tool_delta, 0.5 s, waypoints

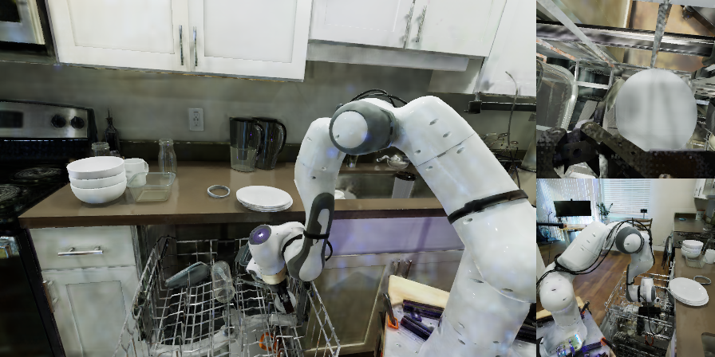R 104 710 710, 30 92 25, 31 15 -94, 85. Camera 419, 2 34 94, 100 -6 0

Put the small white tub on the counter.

R499499505500500500500
